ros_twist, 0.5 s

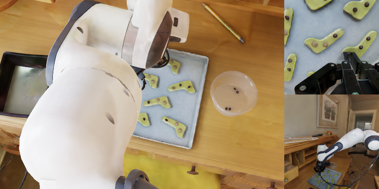R 745 8 30, 6 1 -100, 74 67 5, 6. Camera 323 -14 843, 36 3 -93, 8 -100 0

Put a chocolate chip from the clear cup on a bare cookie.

twist: {linear: {x: 0.000, y: 0.001, z: 0.002}, angular: {x: 0.00, y: -0.01, z: 0.01}}
gripper: {position: 0.000}
